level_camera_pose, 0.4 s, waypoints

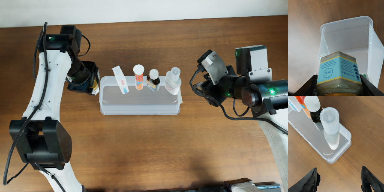R 169 645 290, -44 79 43, 72 2 70, 47. L -176 747 321, 23 97 -5, 19 0 98, 40. Camera 909, 0 93 36, 100 0 0
R542661322456579543572502570047 L456687330523597495519500598040

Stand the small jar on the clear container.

R542660322456578545572500570047 L464687334526597501495500600033
